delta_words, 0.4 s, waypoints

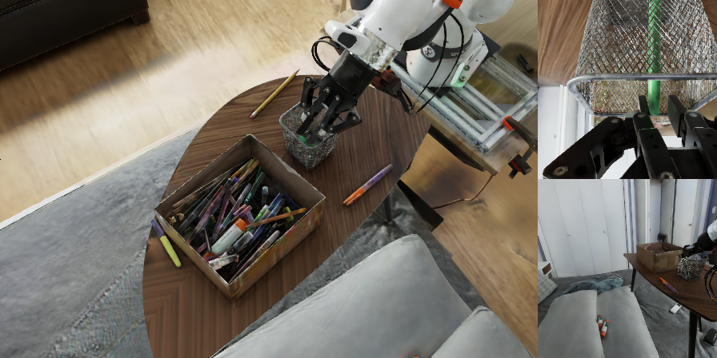R 84 965 596, -55 65 -52, 67 -2 -74, 25. Camera 1075, 1 89 46, 100 -1 0

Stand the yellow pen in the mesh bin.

R right 28 up 48 away 51 tipaway 5 ccw 1 tipright 4 close 1
